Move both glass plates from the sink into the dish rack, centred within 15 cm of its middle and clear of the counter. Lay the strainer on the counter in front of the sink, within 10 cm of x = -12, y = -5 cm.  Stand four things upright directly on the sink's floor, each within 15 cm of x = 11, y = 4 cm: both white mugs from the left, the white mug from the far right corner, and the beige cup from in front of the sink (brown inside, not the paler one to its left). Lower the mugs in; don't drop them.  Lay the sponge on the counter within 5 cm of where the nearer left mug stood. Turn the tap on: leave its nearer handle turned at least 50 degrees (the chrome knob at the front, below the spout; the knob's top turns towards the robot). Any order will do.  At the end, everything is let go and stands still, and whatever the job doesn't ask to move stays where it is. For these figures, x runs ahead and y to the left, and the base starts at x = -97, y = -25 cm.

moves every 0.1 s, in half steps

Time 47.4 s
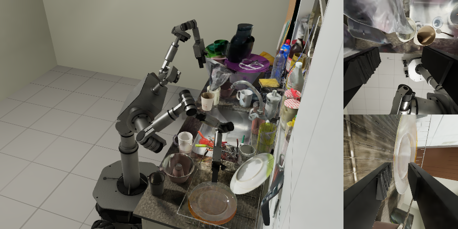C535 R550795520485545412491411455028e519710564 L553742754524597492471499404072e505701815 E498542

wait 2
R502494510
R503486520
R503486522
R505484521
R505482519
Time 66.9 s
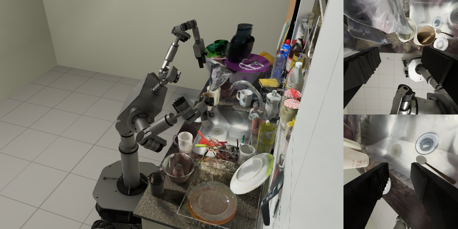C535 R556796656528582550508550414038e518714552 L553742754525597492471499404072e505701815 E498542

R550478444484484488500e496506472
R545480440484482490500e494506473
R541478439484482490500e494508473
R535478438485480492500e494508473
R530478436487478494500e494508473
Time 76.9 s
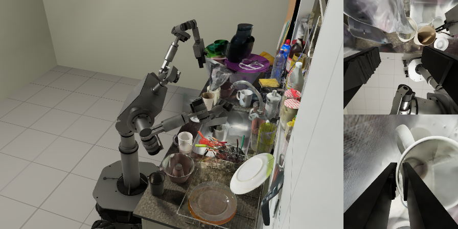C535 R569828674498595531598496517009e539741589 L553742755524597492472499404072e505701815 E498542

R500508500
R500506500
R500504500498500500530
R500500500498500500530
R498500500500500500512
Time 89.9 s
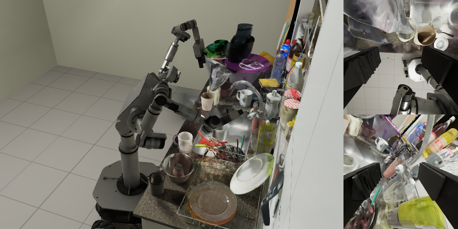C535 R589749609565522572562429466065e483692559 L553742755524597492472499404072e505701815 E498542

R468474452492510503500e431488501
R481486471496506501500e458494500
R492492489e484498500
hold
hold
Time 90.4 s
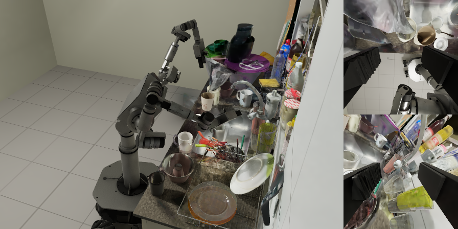C535 R585747603568525569561429465065e474690559 L553742754524597492472499404072e506701815 E498542

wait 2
B501500495
B502499490
B502499485
B503498483
B503497482
B503497481
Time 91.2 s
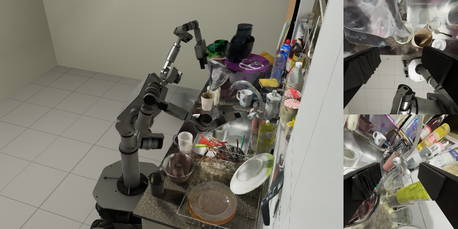C535 R583747598570525567560429463065e471690557 L555742750524597491469499405072e509701812 E498542

B502496481
B502496481
B502496481
B502497486
B502498492
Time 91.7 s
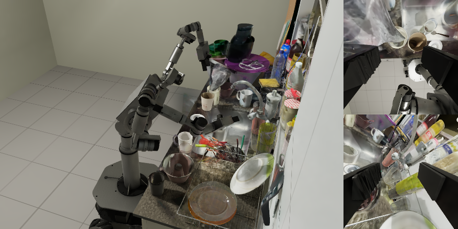C535 R580747589573525563558429461065e466690553 L559742742524597490464499407072e516701807 E498542

hold
hold
hold
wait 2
L501500496500498502500e502496491
L506502482503486503500e507484469
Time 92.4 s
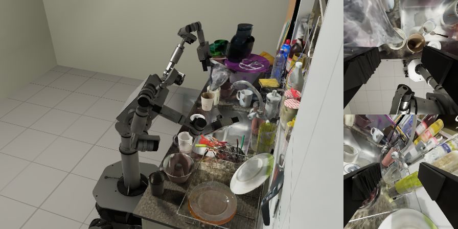C535 R579747588574525563558429460065e465690553 L559742741524597490464499407072e517700805 E498542

L512506464506470507500e513474443
L515512449508462508500e518468420
L516520439508458506500e519470409
L513524435509458504500e521476407
L510524440509462504500e519482409
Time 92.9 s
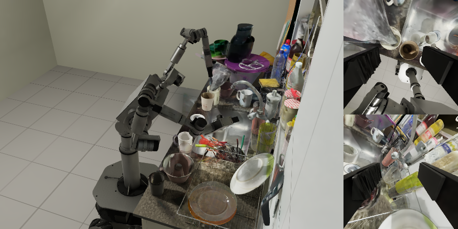C535 R579747588574525563558429460065e465690553 L563746726519598505504504400072e521693784 E498542

L509524451507472504500e515490426
L505516470504484501500e510496454
L502506489502494500500e505498485
hold
hold
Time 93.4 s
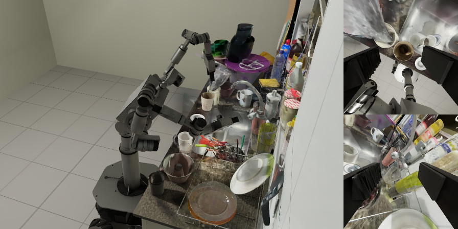C535 R579747588574525563558429460065e465690553 L564749720517598509515507401072e524692773 E498542

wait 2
L502518491502496500500e504500491
L504562466504488501500e513502470
L502608448506480501500e524504447
L492634450507478502500e526508438
L485626462507480504500e525510443
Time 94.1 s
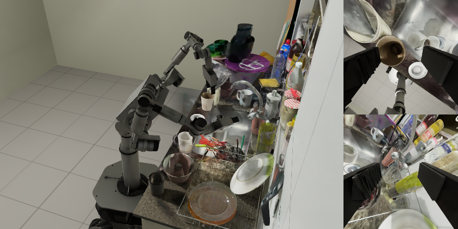C535 R579747588574525563558429460065e465690553 L564772709515598514530509405072e528693764 E498542

L487584479505486503500e517508461
L493534496e506504484
L498504500
hold
hold
hold
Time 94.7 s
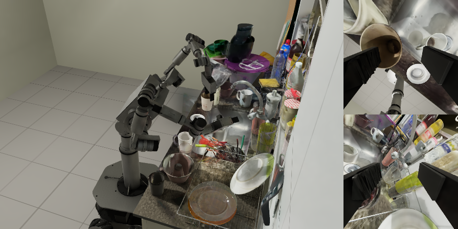C535 R579747588574525563558429460065e465690553 L562780707513598517534512407072e530694760 E498542

L503512503500500500466
L505522505500500500466
L507524504500502500491
L505520505
L503520505
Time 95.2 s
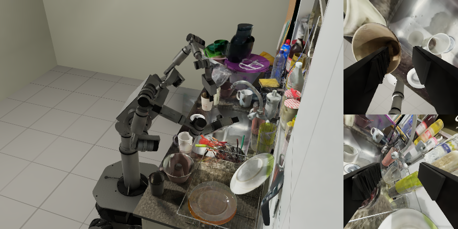C535 R579747588574525563558429460065e465690553 L564785708513598517533512406039e531694759 E498542

L503522505
L503520505
L503518503
L501516504
L501514504
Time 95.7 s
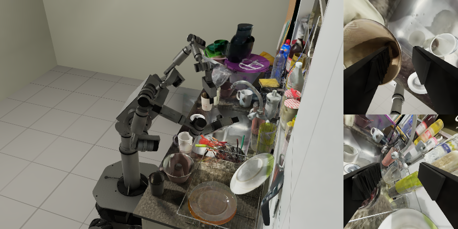C535 R579747588574525563558429460065e465690553 L565790709513598517533512406039e532695759 E498542

L503514503
L500510502
L500504502500498500461
L500502500500500500461
L500500500500500500488
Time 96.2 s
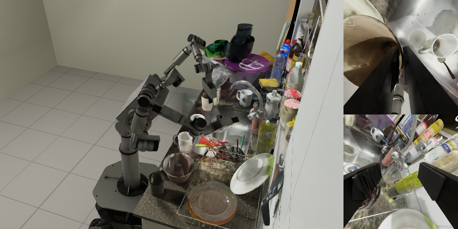C535 R579747588574525563558429460065e465690553 L565792709513598517533512406006e533695759 E498542

L500500500500500500494
L500500500500500500495
L500500500500500500494
L500488500
L500476500
L500474500
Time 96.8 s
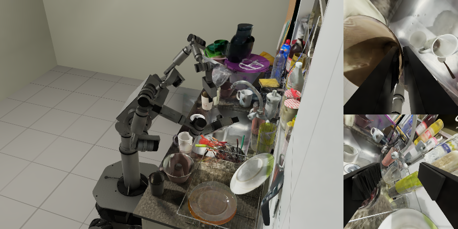C535 R579747588574525563558429460065e465690553 L565789710513598518533513406006e533695760 E498542

L500472500
L500478500
L500492498
hold
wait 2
L509500494e504502491
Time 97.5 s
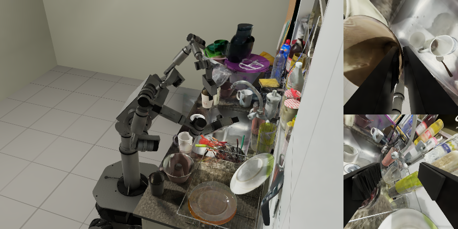C535 R579747588574525563558429460065e465690553 L565786709513598517533512406006e532695759 E498542

L534500479e513508470
L557504464500498500495e522516447
L566508457e524522437
L561508463e523522443
L540508476e515516461
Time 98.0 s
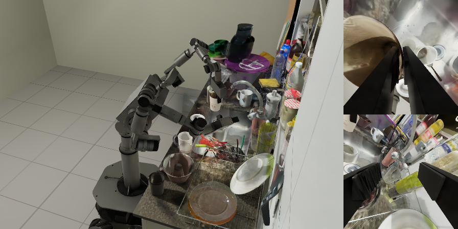C535 R579747588574525563558429460065e465690553 L579787701513598517534511407006e537699749 E498542

L516504490e506508482
hold
hold
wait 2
L509520496e507508488
L533570482e529526466
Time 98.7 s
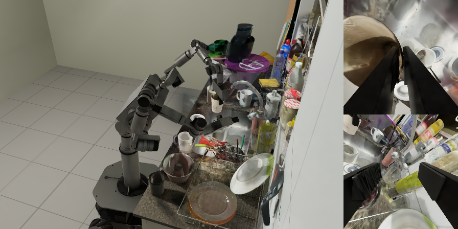C535 R579747588574525563558429460065e465690553 L583791699513598516534511407006e539701745 E498542

L554626475e550550445
L556658478e560566434
L545646489e552566442
L526598496e532546463
L507540502e513520485
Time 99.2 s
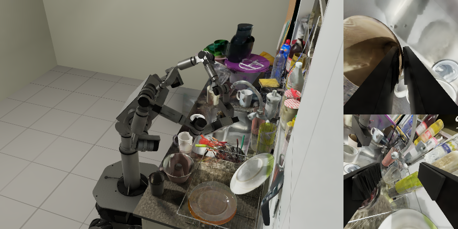C535 R579747588574525563558429460065e465690553 L594822695512598517534512407006e550714733 E498542

L500508502
hold
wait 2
L501508498
L501516496500502500494
L499516496
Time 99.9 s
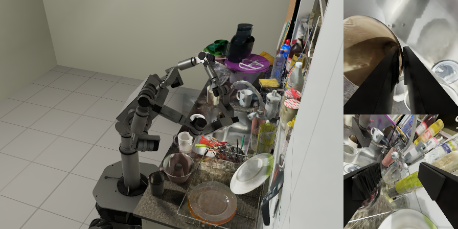C535 R579747588574525563558429460065e465690553 L594825694513598517533512406006e551715732 E498542

L500514500
L500510500
L500506500
L500502500502500500533
L500500502502500500533
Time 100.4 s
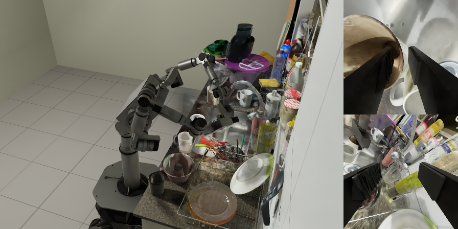C535 R579747588574525563558429460065e465690553 L594827694513598517533512406025e551716731 E498542

L500500500500500500513
hold
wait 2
L500488498
L497478497
L497474495
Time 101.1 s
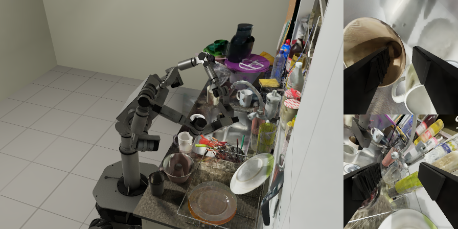C535 R579747588574525563558429460065e465690553 L594824694513598518533513407039e551715731 E498542

L499480494
L497480495
L495476497
L497474495
L499476494
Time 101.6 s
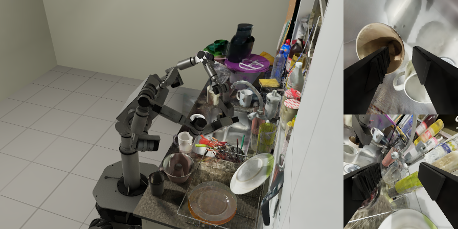C535 R579747588574525563558429460065e465690553 L593818693513598518533513407039e549713732 E498542

L499488496
hold
hold
hold
L514486505500504498500e500494510
L546446522500518492500e498480533
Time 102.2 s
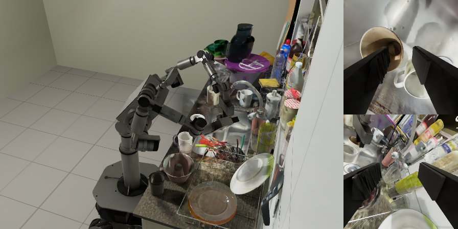C535 R579747588574525563558429460065e465690553 L595814693515597518529513405039e548712734 E498542

L578404543501530485500e492466560
L592378558502534481500e487460575
L588372567503534479500e484462580
L569388564504528483500e484470570
L541430543503516489500e488482544
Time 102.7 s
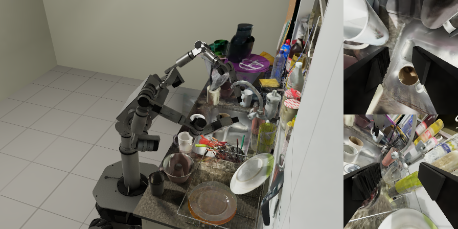C535 R579747588574525563558429460065e465690553 L617784708535593514503514401039e545703750 E498542

L514474517499506496500e494494518
L501494504
hold
hold
hold
L509498510500506498500e502498516
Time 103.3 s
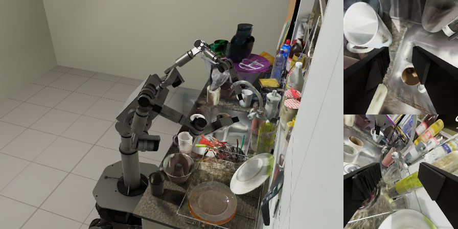C535 R579747588574525563558429460065e465690553 L617782710536592513501513401039e544703753 E498542

L525494537495520497500e504496561
L538492563490534494500e503498608
L533494568488542493500e499506632
L522496554488540493500e497514624
L510498531490526492500e495514581
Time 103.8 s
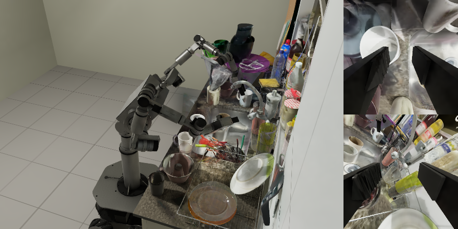C535 R579747588574525563558429460065e465690553 L625781723543590491468506405039e545703779 E498542

L501500514495508497500e496506534
hold
hold
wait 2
L507508496
L515518492
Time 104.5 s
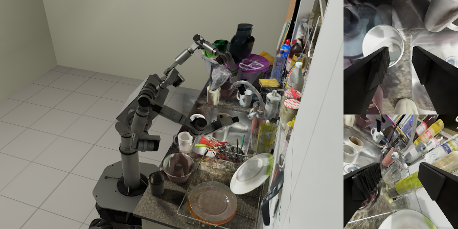C535 R579747588573525563558429460065e465690553 L626783724543590489466505406039e545705783 E498542

L517522492
L516522490
L509512494
L506514499
L510520498
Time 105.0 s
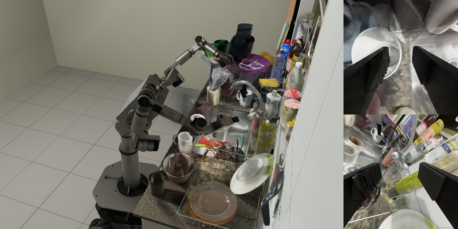C535 R579747588574525563558429460065e465690553 L629786722543589489466505406039e548706781 E498542

L510520498
L508518498
L506516499
L506514499
L506514499
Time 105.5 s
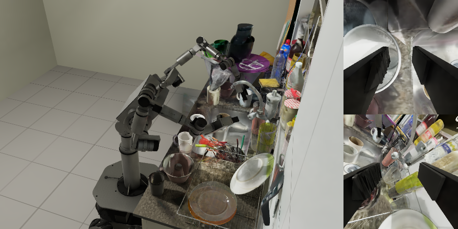C535 R579747588574525563558429460065e465690553 L631791722543590489465505406039e550707779 E498542

L504510499
L502504500500500500461
L502502500500500500461
L500502500500500500488
L500500500500500500490
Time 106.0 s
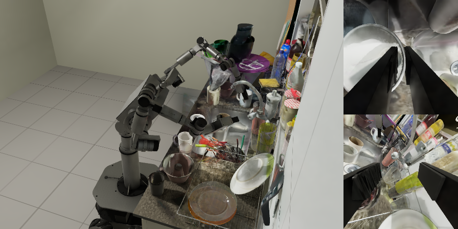C535 R579747588574525563558429460065e465690553 L632792722544589489465506406010e551707778 E498542

L500500500500500500490
L500500500500500500490
L500488500
L500476500
L500474498
L501470498
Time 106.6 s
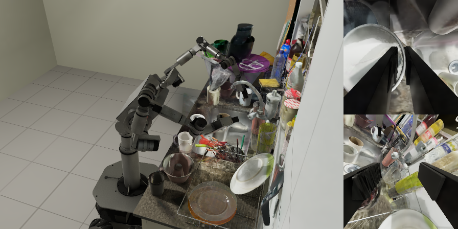C535 R579747588574525563558429460065e465690553 L631790722543590490466505406010e550707779 E498542

L500480500
L500492498
hold
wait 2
L499498486e499496486
L490496449501498496490e493486452
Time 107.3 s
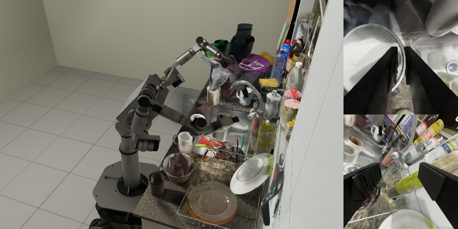C535 R579747588573525563558429460065e465690553 L631787721543590490466505406010e549706778 E498542

L475498405501494494490e484478415
L460504374498494492490e473476387
L445512357498496490490e461480371
L436524359500496492490e453490371
L433530374498496492490e452500384
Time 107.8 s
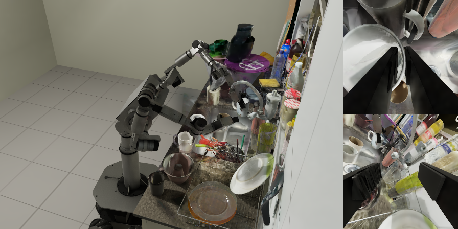C535 R579747588574525563558429460065e465690553 L618790684551586490473505404010e540702747 E498542

L441530401499498494490e456504410
L461520441e470504445
L484508477e487502480
L497502495
hold
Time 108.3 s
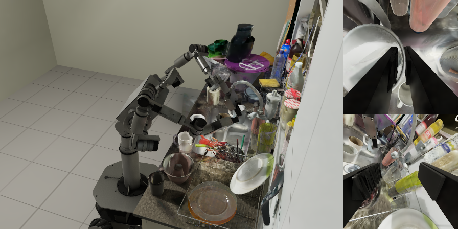C535 R579747587574525563558429460065e465690553 L611793672552585490473506404010e535704733 E498542

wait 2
L503510487e503506489
L505540452502504501490e518532455
L502580413503508505490e532564420
L490612389505508511490e538592400
L474630391505508513490e534606401
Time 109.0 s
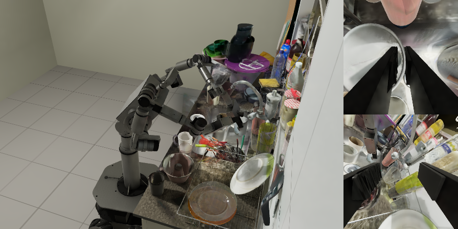C535 R579747588573525563558429460065e465690553 L612807657549586490470506405010e540715721 E498542

L466616409503508512490e520594421
L471582445502506510490e509564451
L485534479e503528479
L497506497
hold
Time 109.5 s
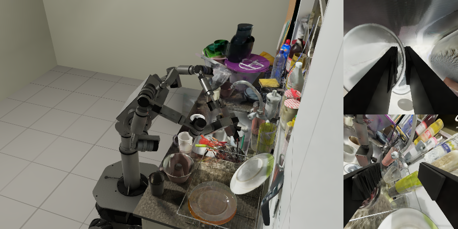C535 R579747587574525563558429460065e465690553 L606824643543590489464505407010e543728708 E498542

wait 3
L500510498
L501518498
L500518500
L500516502
L500510500
